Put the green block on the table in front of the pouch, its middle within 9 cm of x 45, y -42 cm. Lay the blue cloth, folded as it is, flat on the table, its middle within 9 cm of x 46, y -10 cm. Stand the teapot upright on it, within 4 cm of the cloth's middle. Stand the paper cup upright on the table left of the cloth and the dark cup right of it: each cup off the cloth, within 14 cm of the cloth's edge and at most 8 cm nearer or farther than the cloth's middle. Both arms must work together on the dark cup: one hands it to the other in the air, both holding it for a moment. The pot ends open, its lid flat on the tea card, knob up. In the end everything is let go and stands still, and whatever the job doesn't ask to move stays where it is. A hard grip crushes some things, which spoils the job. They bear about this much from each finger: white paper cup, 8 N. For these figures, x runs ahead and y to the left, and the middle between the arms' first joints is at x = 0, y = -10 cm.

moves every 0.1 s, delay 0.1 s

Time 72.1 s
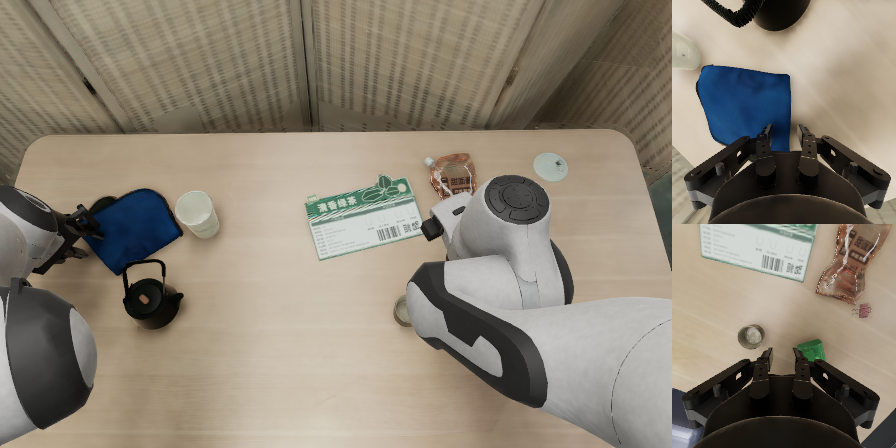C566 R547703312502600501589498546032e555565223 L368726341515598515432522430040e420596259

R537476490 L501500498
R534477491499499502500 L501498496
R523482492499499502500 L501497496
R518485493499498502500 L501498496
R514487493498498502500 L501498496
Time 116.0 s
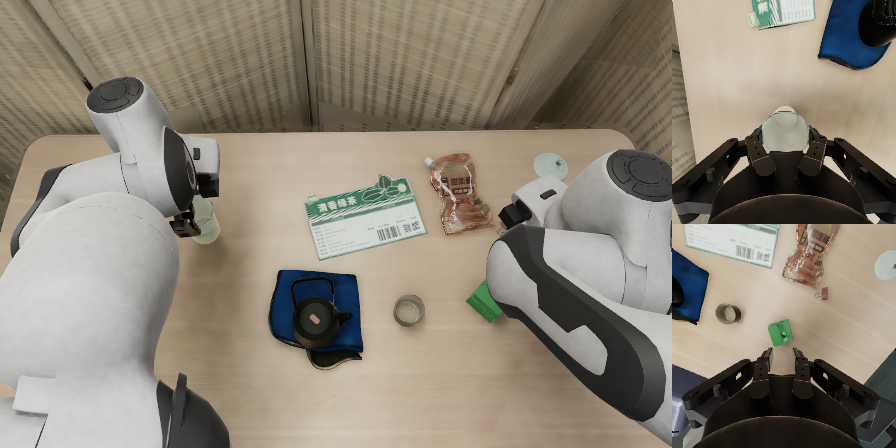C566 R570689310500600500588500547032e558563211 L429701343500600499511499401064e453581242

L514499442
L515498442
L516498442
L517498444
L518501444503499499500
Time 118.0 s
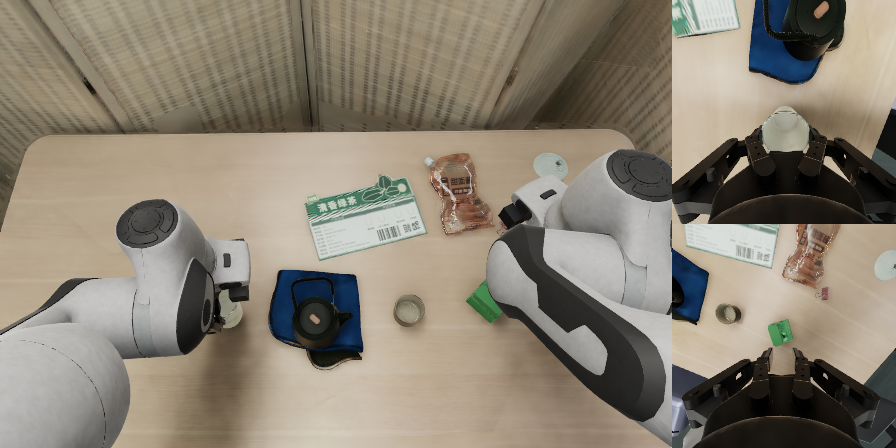C566 R570689310500600500588500547032e558563211 L441709305500600498513498401064e442568221

L500509499
L500508499e499501504
L500506499
L499505499
L499504499
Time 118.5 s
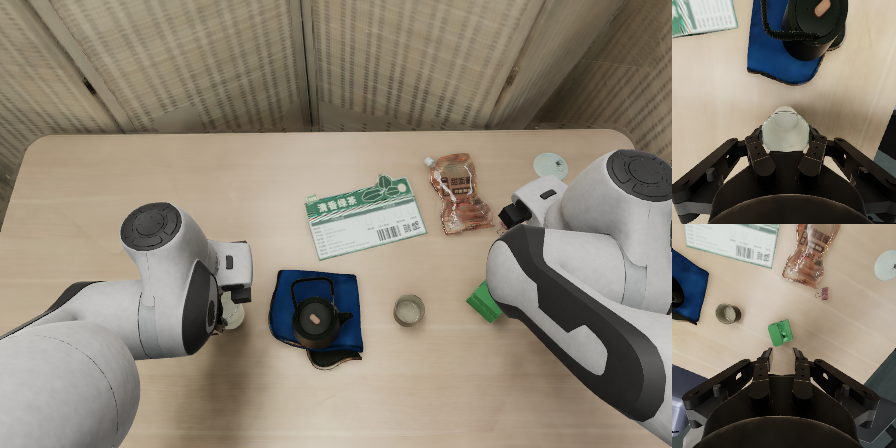C566 R570689310500600500588500547032e558563211 L442711305500600498512498401064e443568222

L499503499
L500503499
L499502498
hold
hold
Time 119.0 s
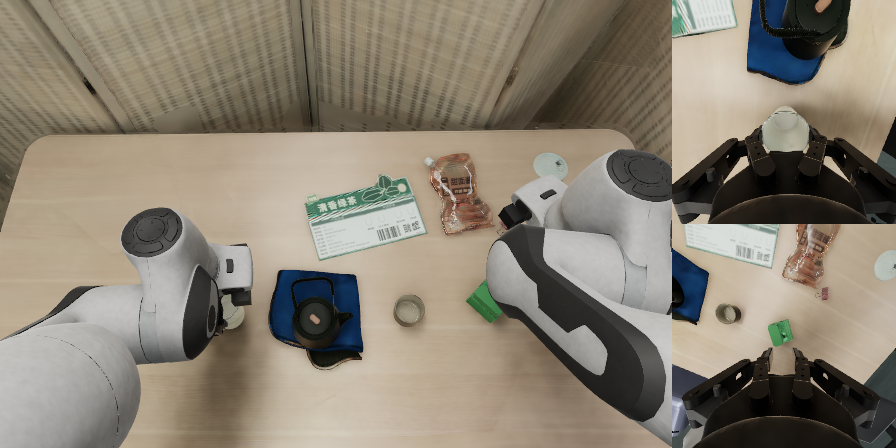C566 R570689310500600500588500547032e558563211 L442712305500600500512500401064e443568222

hold
hold
hold
hold
hold
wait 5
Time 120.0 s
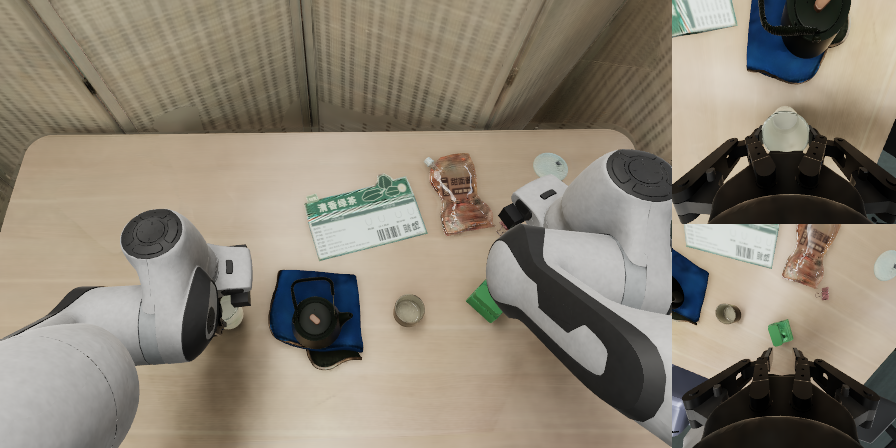C566 R570689310500600500588500547032e558563211 L441712305499600500511500401064e443568222

hold
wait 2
L500500499499500500521
L500500499499500500521
L500500499499500500518
L500500499499500500510
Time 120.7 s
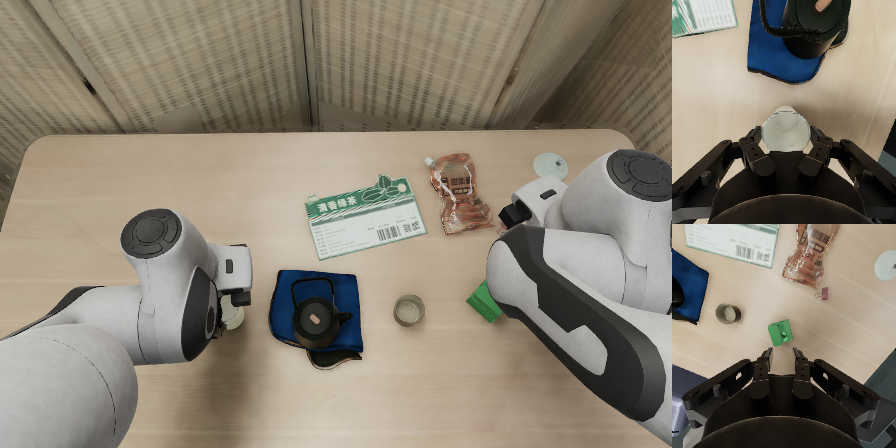C566 R570689310500600500588500547032e558563211 L442712305500600501512501401079e443568222

hold
hold
hold
hold
hold
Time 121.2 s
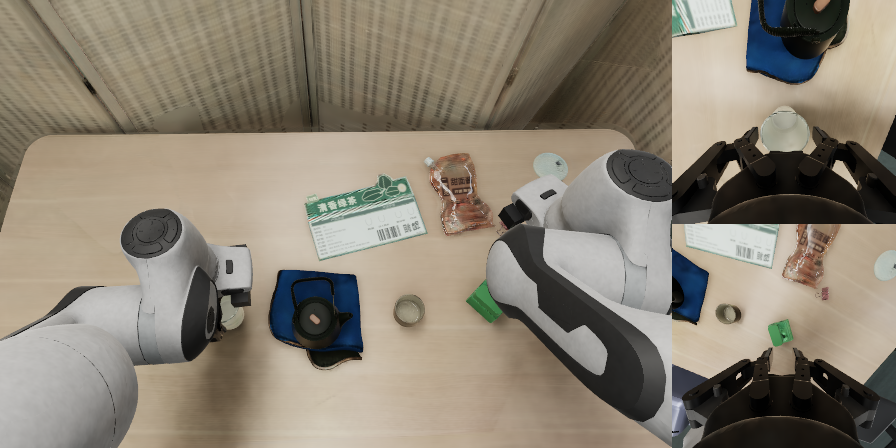C566 R570689310500600500588500547032e558563211 L442712305500600500512500401085e443568222

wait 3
R485501499500499500500
R470501497500497500500
R457501496500496500500
R449500494500496500500 L500494501
R447499493500496501500 L500489501
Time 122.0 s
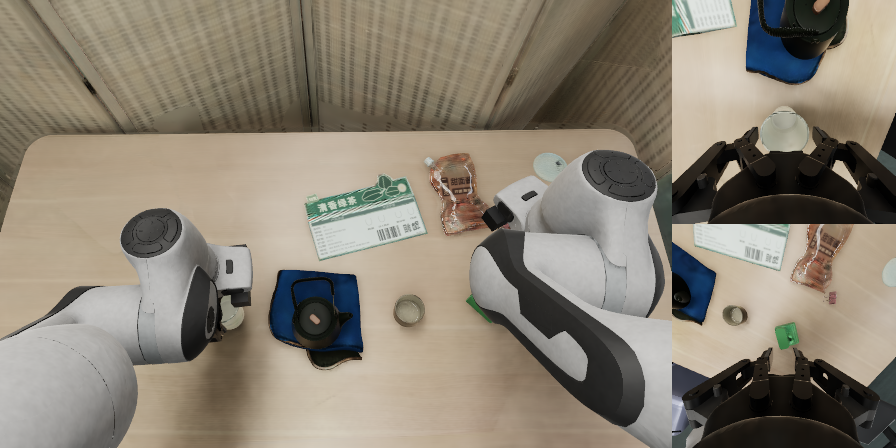C566 R563690310501600500587500550032e557563211 L442712305500600500512500401085e442568222

R449498492501497501500 L500484501
R450497491501497501500 L497476501
R450497491501497502500 L494470500
R449497491501498502500 L492466499
R449497492501498502500 L485465498
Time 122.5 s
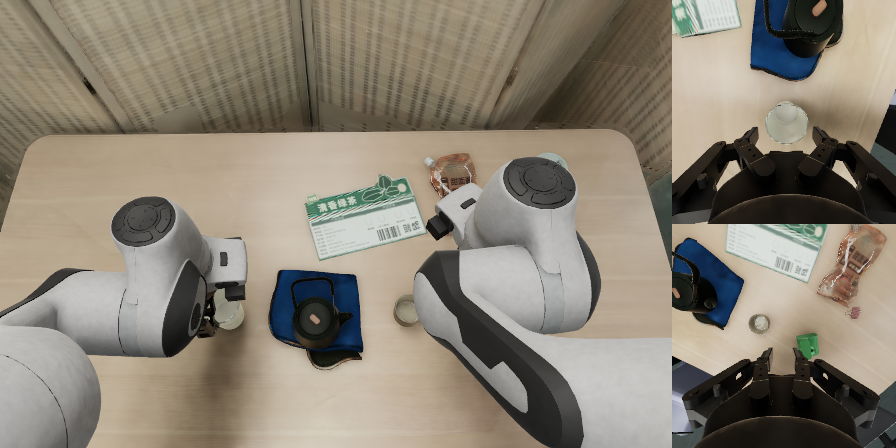C566 R544691308501600499583499556032e555563211 L439705305498600499511500401085e437566218

R449497492501497502500 L478465497
R449497492501497502500 L472467496
R449497493501497502500 L466469496
R448497494501497502500 L463471496
R449497495501498502500 L463473497
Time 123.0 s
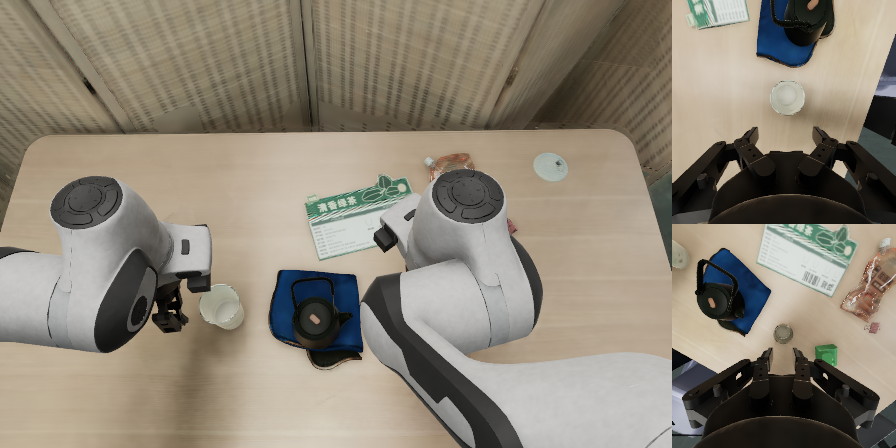C566 R526691304501600500580499560032e552563210 L429693305498600499512499401085e424564208

R448498496500498502500 L463475498
R447500497500498502500 L464475498
R447502498499497502500 L464476498501502498500
R447506499499497502500 L476483499501503498500
R447509499499497502500 L488491499501503498500
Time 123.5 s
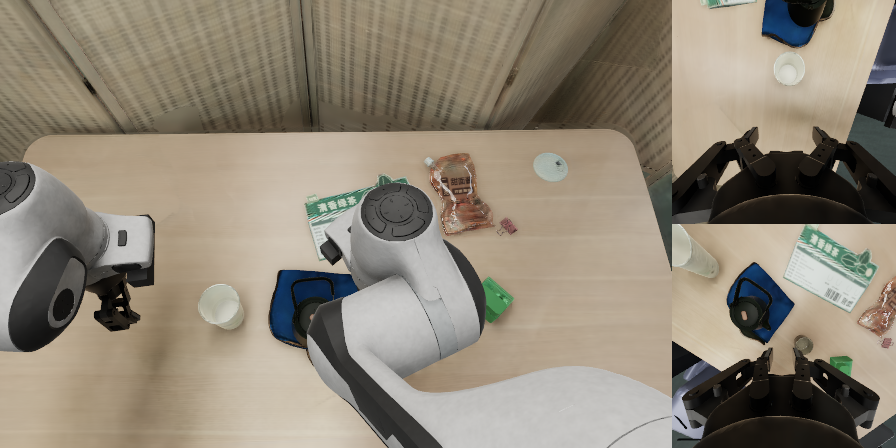C566 R509690301501600501576498565032e550563211 L413683304499600500515500401085e415564199

R450511500499497502500 L499497499500503499500
R462509501 L503501500500504499500
R468509502 L504502500500504500500
R473509503500499501500 L504502500500503500500
R475508503 L504502500
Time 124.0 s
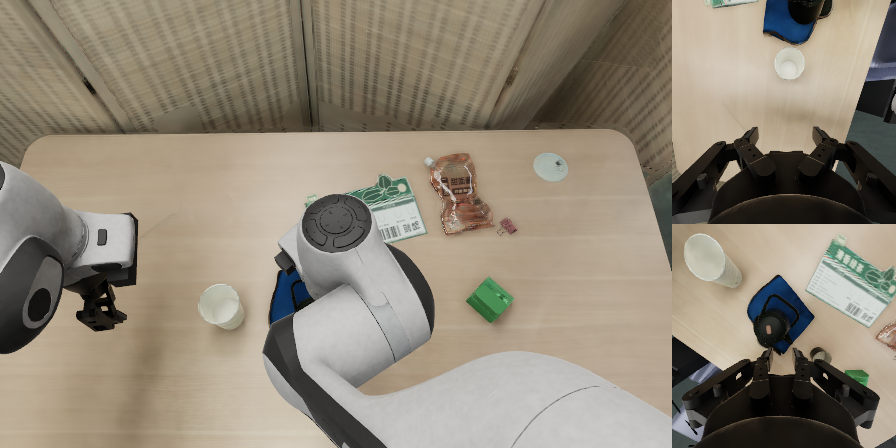C566 R494693299500600500573500568032e546564216 L411681303500600500514500401085e413565197

R478508503 L504502500
R481506503500499499500 L503503500
R484505503 L502503500
R485505503 L501503500
R486504503500499499500 L501502500
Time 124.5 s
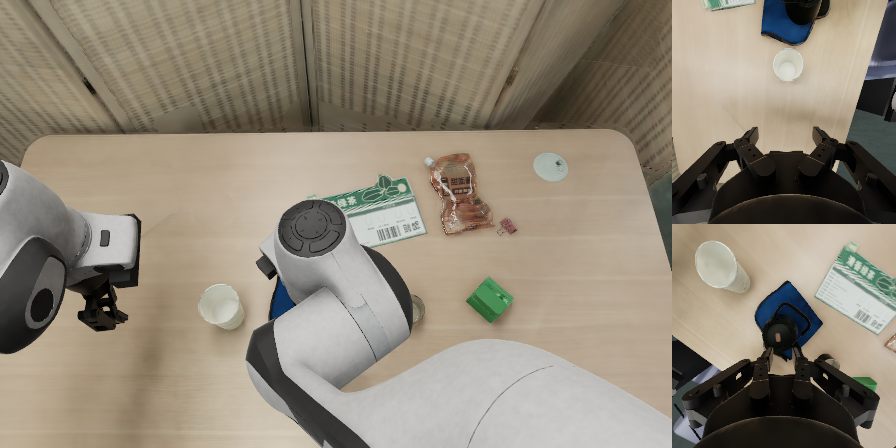C566 R488695298499600500573501569032e544565220 L412681303500600500512500401085e413565197

R486504503
R487504503
R490503503
R493502503
R495502503
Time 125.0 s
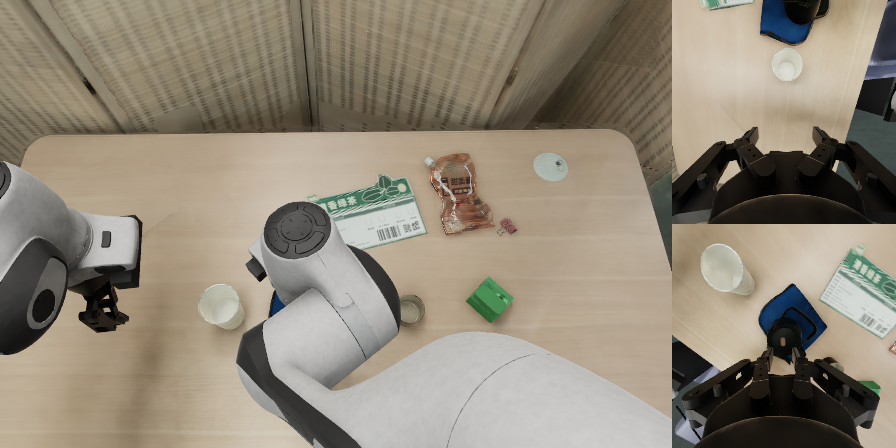C566 R484696298500600499572501570032e543566222 L412682303499600500512500401085e413565197

R496501503
R497501503
R498501502
hold
hold
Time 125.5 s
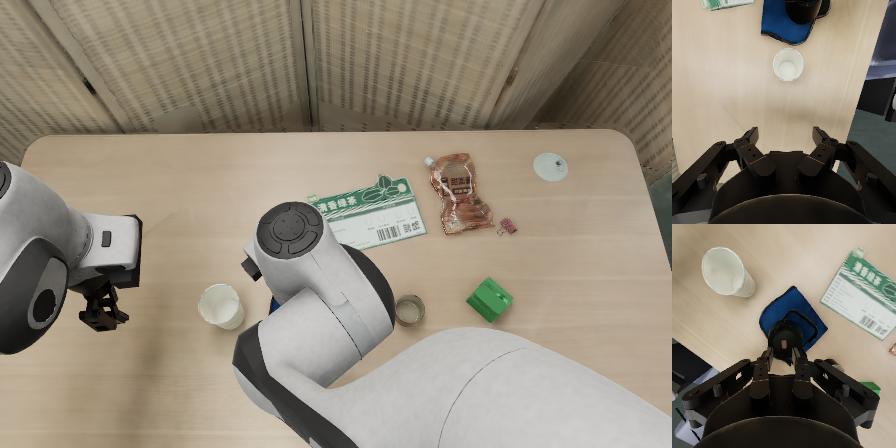C566 R483696298500600500572500570032e543566223 L412682303499600500512500401085e413565197

hold
hold
hold
hold
R501510499500497500500
R502519499500495500500
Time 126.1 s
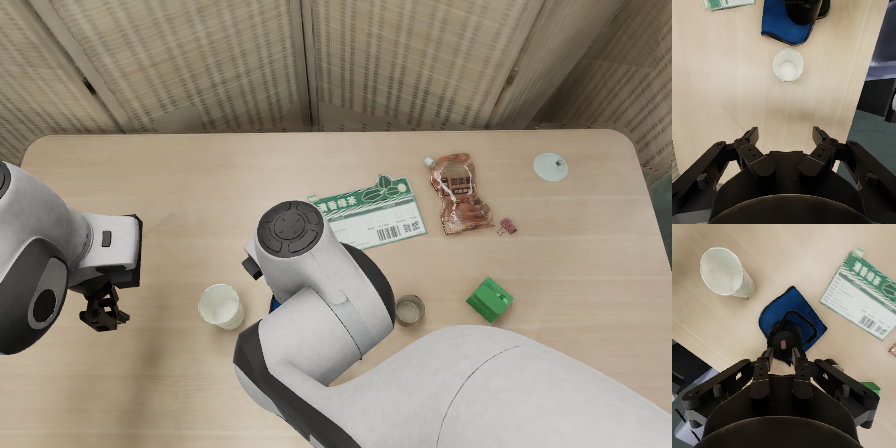C566 R483697299500600500572500569032e543567224 L412682303500600500512500401085e413565197

R502525499500494501500
R503527498500494501500
R504521498500494501500
R504517498500495501500
R503513499500496500500
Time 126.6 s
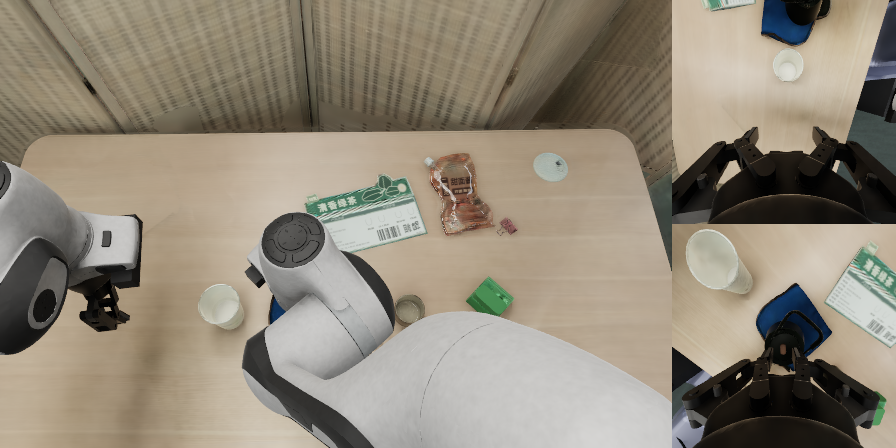C566 R483704299500600500569500572032e541568228 L412682303500600500512500401085e413565197

R503511499
R502510499
R502510499
R501509499
R501508499
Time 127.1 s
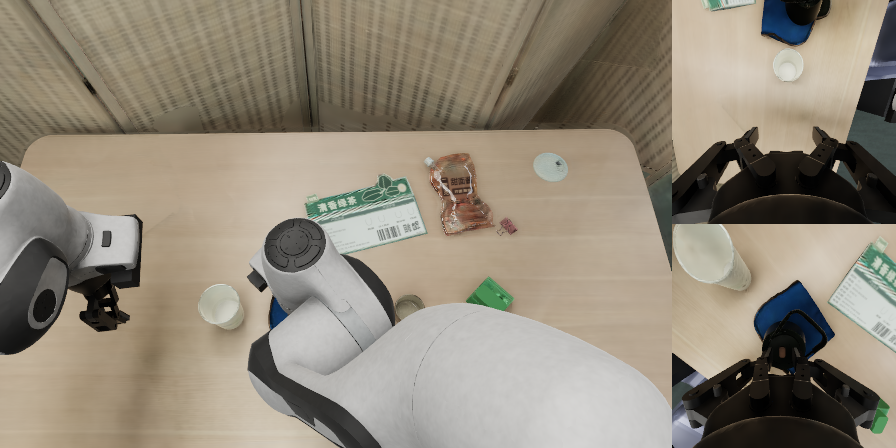C566 R484708299501600500567500574032e540569231 L412682303500600500512500401085e413565197

R501507499
R501505499
R501503499
R501501499
hold
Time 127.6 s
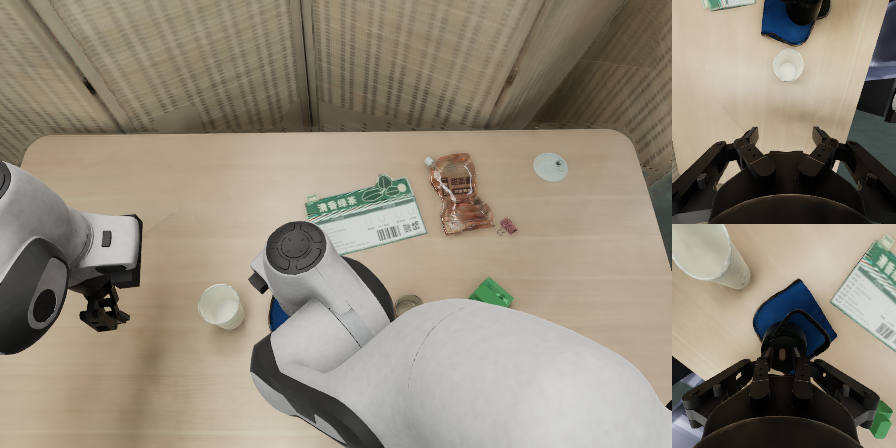C566 R484710299501600500567500575032e540570233 L412682303500600500512500401085e413565197

R501501499
R502501498
R502501498
R502500498
R502500498
R502500498500500500468
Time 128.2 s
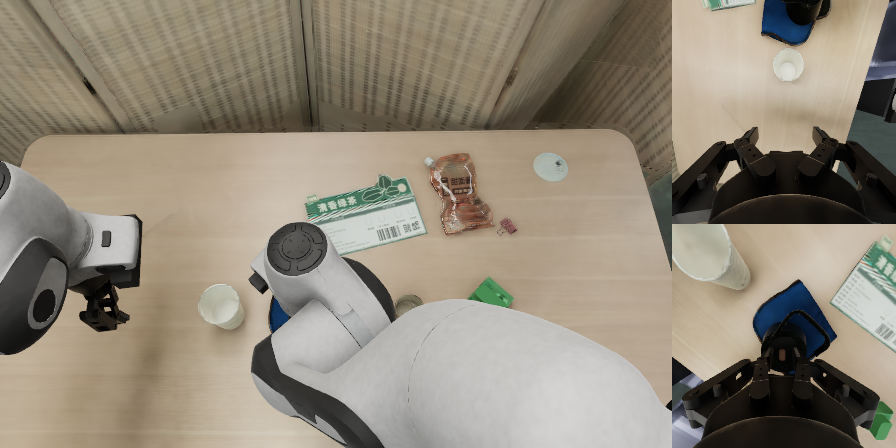C566 R484710299500600500567500574032e540570233 L412682303500600500512500401085e413565197

R502500498500500500468
R502500497500500500471
R500501496499500500480
R500501496499500500488
R500501497499500500489
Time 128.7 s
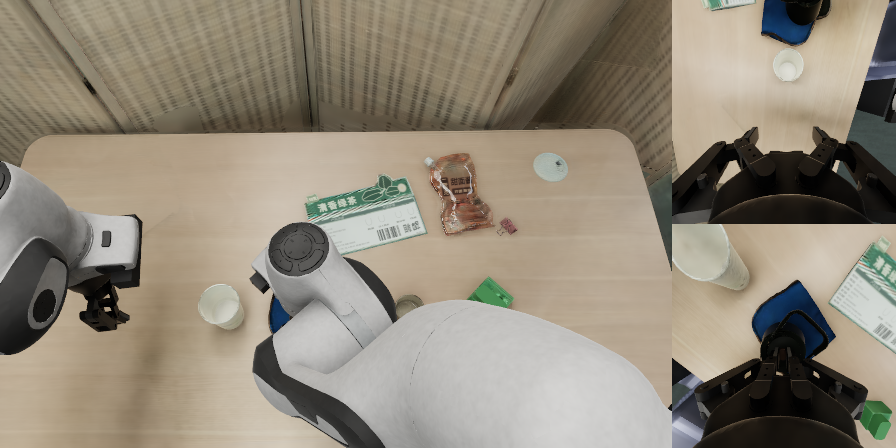C566 R484710299500600501567499574011e540570232 L412682303500600500512500401085e413565197

R500501497499500500489
R500501497
R500501497
R500501497
R500501497
R500501497
R500501497
R500501497
R500501497
R500501497
R500501497
R500501497
R501501497
R501490497
R501479497
R501457498
R501437502
R508439517
R513448532
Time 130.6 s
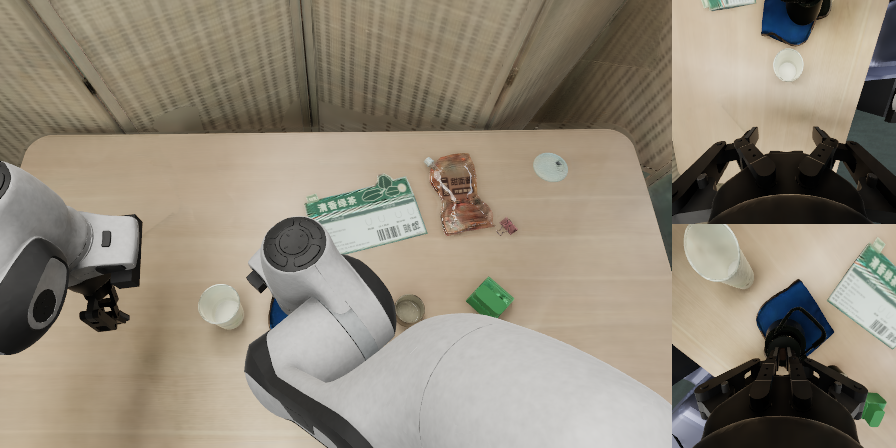C566 R484702298501600500567500574011e541568228 L412682303500600500512500401085e413565197

R517464542
R519482547
R519494550
R517501552
R511503543
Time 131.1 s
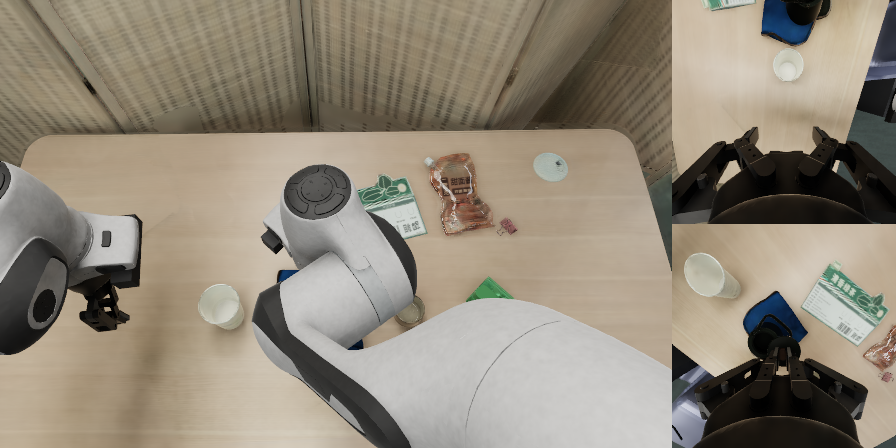C566 R491693310501600502568498574011e544567225 L412682303500600500512500401085e413565197

R511504545
R512503547
R515503553
R513501545
R515502547
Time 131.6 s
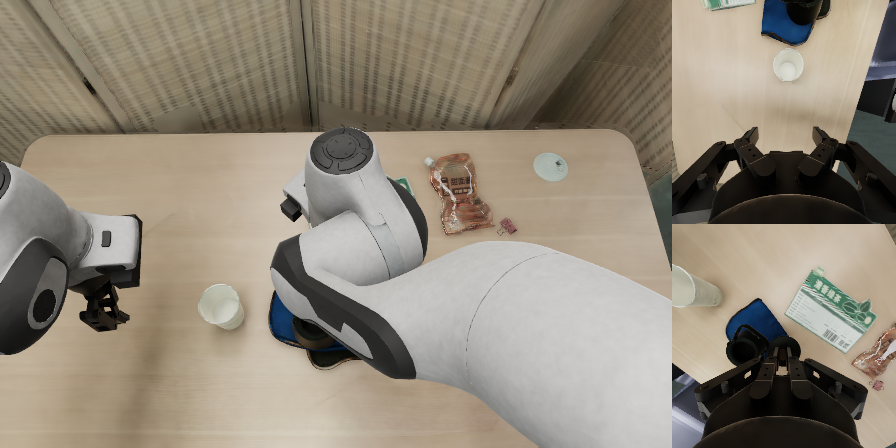C566 R496696323499600500568500573011e544570235 L412682303500600500512500401085e413565197

R516503549
R518503554
R515501546
R516504547
R516506549
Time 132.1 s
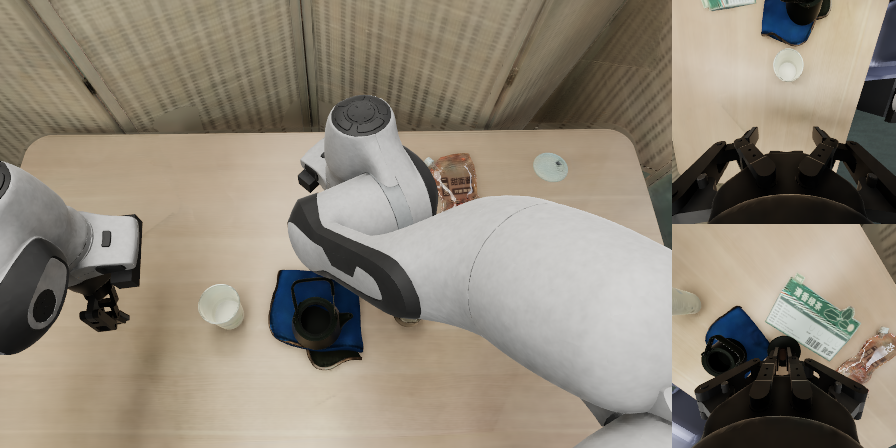C566 R501698336499600500568500573011e545575244 L412682303500600500512500401085e413565197

R518508553
R515506545
R514515542
R513523538
R512527537
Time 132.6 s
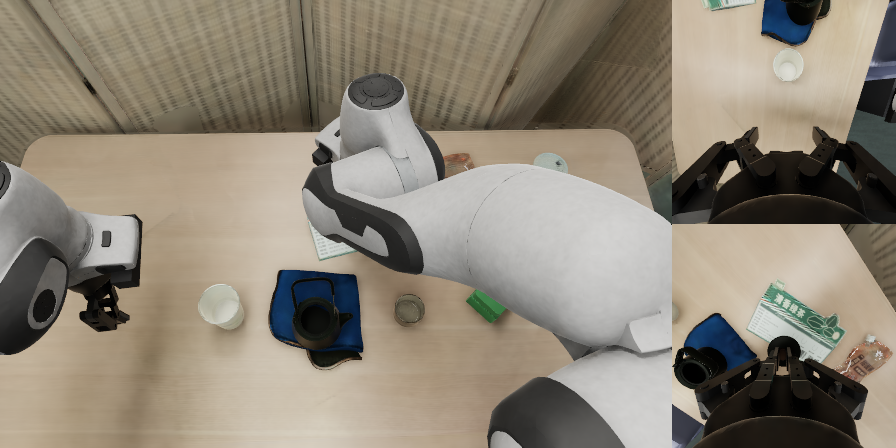C566 R506703348499600500568501573011e545581253 L412682303500600500512500401085e413565197

R509520531
R506519527
R504517524
R503516521502498500490
R503510520503498500490
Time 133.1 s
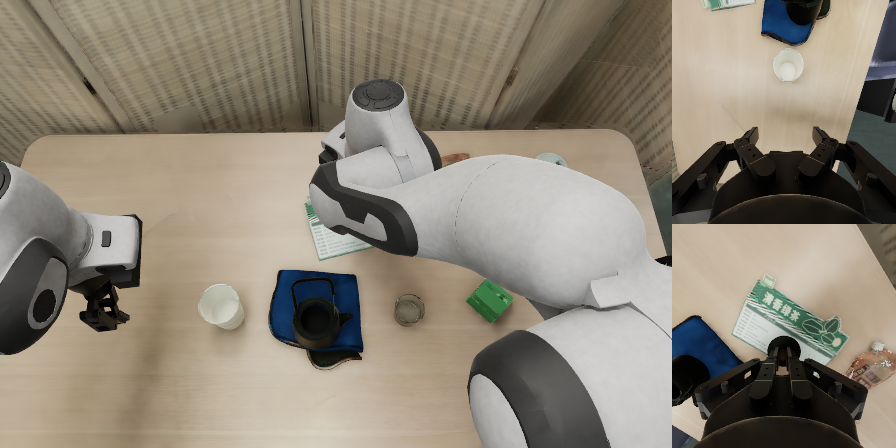C566 R508713353500600498568502573011e545588260 L412682303500600500512500401085e413565197

R503508519503498500490
R504506518503499500490
R504506518
R504503517
R504503517
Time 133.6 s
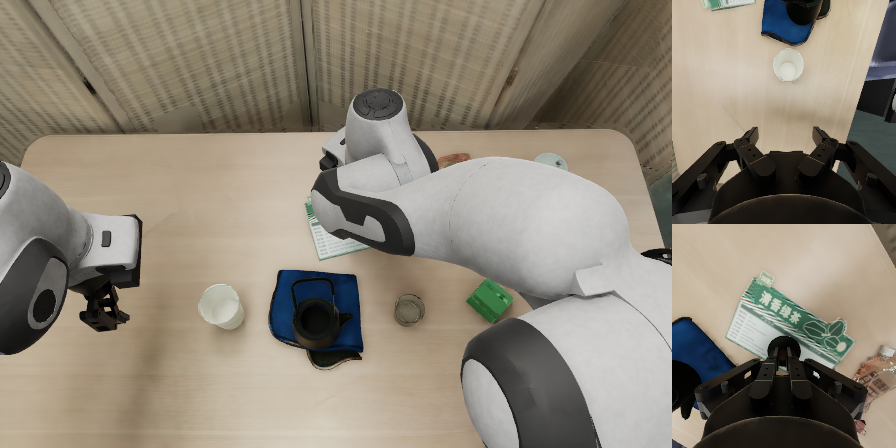C566 R508718353499600498568502573011e544590263 L412682303500600500512500401085e413565197

R503503517503498499490
R503502517503498499490
R503502517
R503502517
R503501517
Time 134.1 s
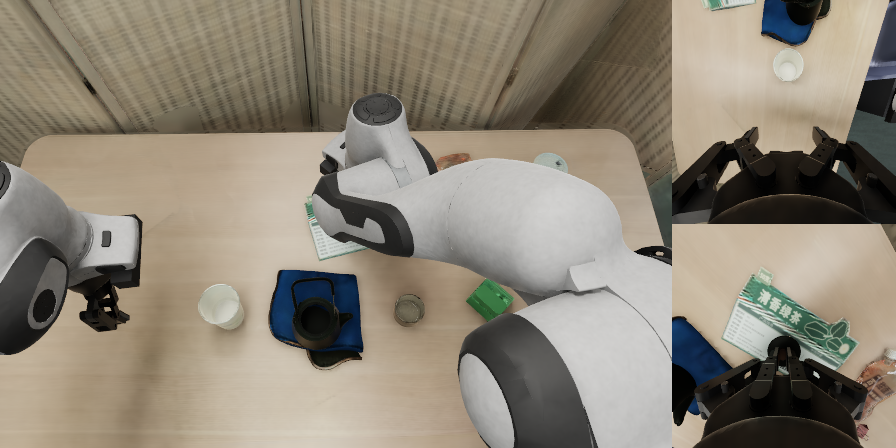C566 R508721353500600498567502574011e544592264 L412682303500600500512500401085e413565197

R503500517
R503498517
R503497517
R503496517
R503496517
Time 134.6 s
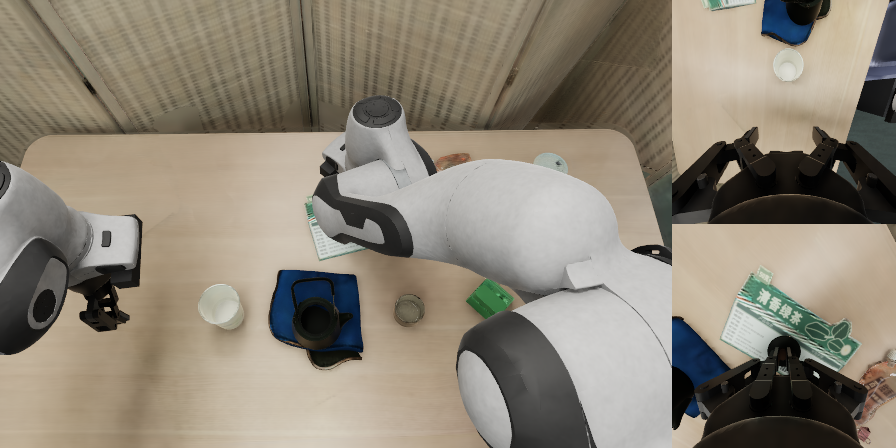C566 R508722353500600498567502574011e544592264 L412682303500600500512500401085e413565197

R503497515
R502499510
R500500505
hold
hold
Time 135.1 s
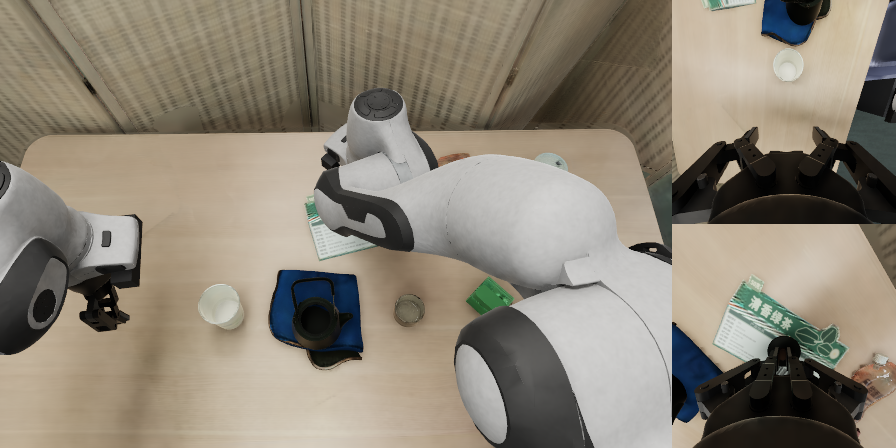C566 R509721358500600501567500574011e544593265 L412682303500600500512500401085e413565197

R499499498
R500499498
R500499498
R501499498
R501499498
R501499498
R501499498
R501499498
R501499498
R501499498
R501499498
R501499498
R500499498
R500499498
R500499498
R500499498499500500514
R500499498499500500514
R500498499500500500514
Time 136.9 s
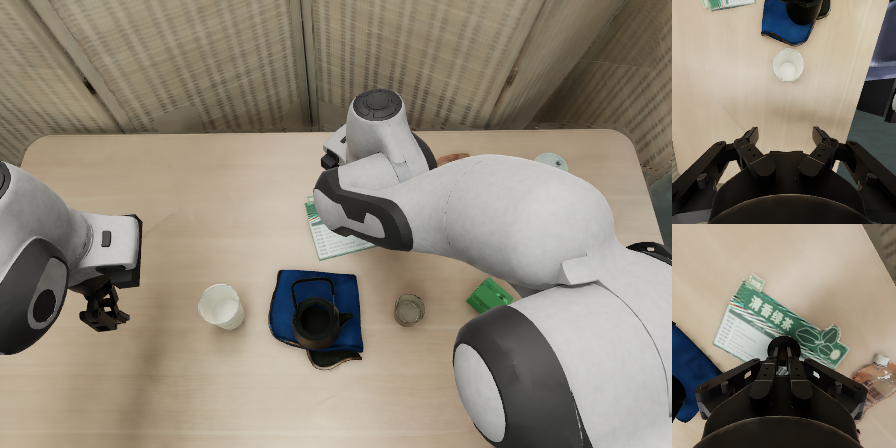C566 R509721358500600500567500575015e544594265 L412682303500600500512500401085e413565197

R500498500500500500507
hold
hold
hold
hold
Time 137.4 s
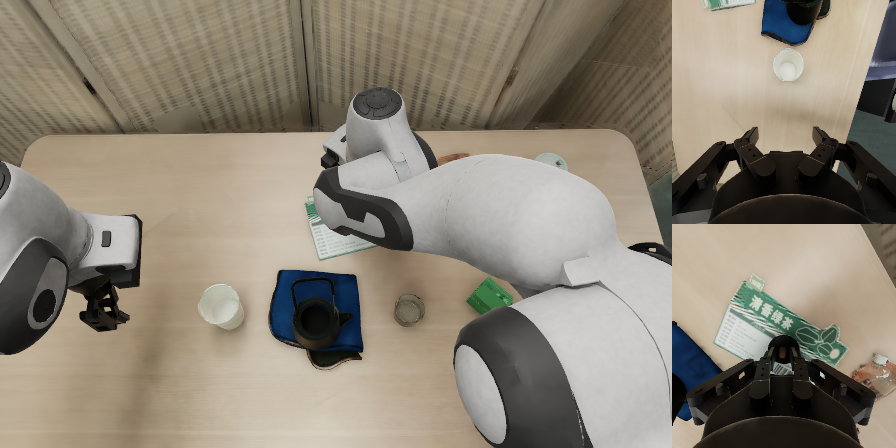C566 R509721358500600500567500575025e544593265 L412682303500600500512500401085e413565197

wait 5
R499491500
R499483500
R502466497
R505452494
R512440486
R518434478
R525433470
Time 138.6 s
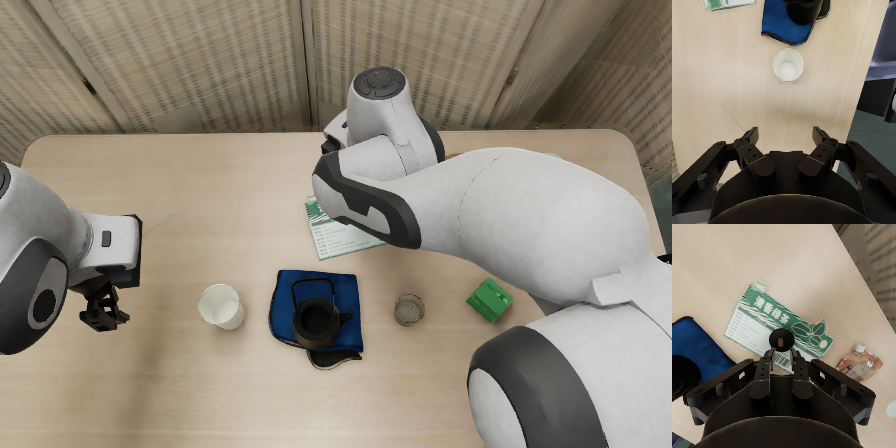C566 R511707357502600501566498575025e545587259 L412682303500600500512500401085e413565197

R529435464499501503500
R521455471499501503500
R512476479
R502493487
R497503493
